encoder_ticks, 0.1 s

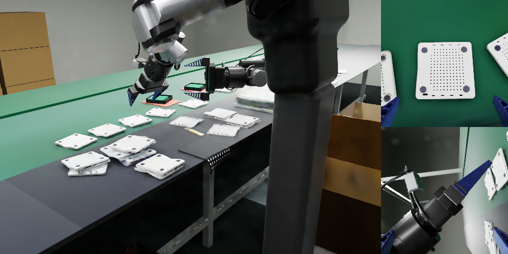R joints -33 -48 71 -87 -49 -38 3, 404 -13 168, 64 77 3, -7 9 -99, 103. L joints -62 46 -72 -92 28 55 19, 522 116 91, 64 -11 -76, -16 -99 1, 102. Camera -445 1022 454, 59 -73 -34, -78 -63 0
1670,1501,2860,1058,1493,1613,2077,103,1341,2574,1230,996,2372,2675,2260,102

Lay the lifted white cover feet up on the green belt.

done
